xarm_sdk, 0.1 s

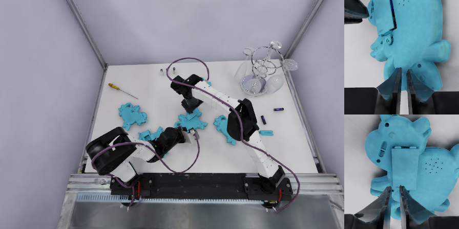R 349 34 71, 23 -18 -96, -76 -64 -6, 10. L 263 78 45, 72 -54 -44, -67 -37 -65, 7. Camera -152 50 934, 48 8 -87, 4 -100 -6
right.set_servo_cartesian([348.7, 33.8, 71.1, -176.1, -16.4, -50.8])
right.set_gripper_position(97)
left.set_servo_cartesian([262.7, 77.9, 45.4, -124.0, -38.6, -103.9])
left.set_gripper_position(65)

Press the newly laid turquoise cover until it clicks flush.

right.set_servo_cartesian([344.2, 26.6, 43.1, -180.6, -17.1, -49.4])
right.set_gripper_position(96)
left.set_servo_cartesian([250.2, 88.9, 20.7, -131.0, -35.1, -100.1])
left.set_gripper_position(72)
